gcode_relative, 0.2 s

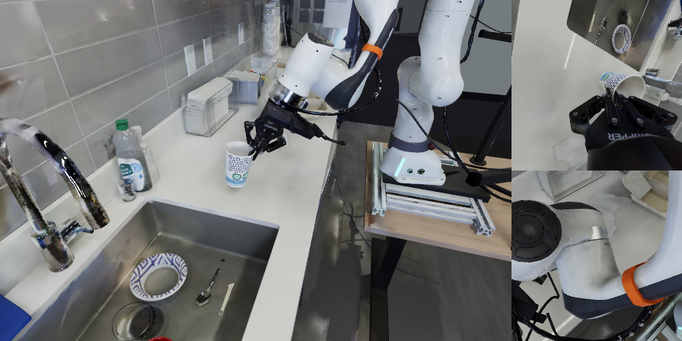R 450 365 304, 42 19 -89, 81 35 46, 9. Camera 214 1039 742, 26 -78 -57, -95 -32 0

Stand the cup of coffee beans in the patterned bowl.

G91 G1 X-0.8 Y-0.3 Z0.1 A0.0 B0.0 C0.0 S9.0
